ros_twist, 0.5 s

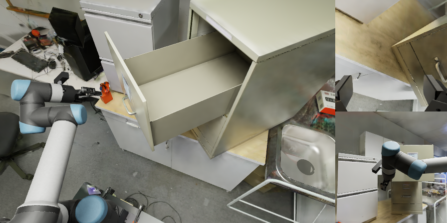R 398 194 440, 66 -40 -64, 19 -73 65, 71. Camera 24 -355 1105, 53 25 -81, 42 -91 -1

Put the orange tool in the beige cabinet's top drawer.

twist: {linear: {x: 0.116, y: 0.188, z: -0.155}, angular: {x: 0.47, y: -0.03, z: -0.36}}
gripper: {position: 0.080}
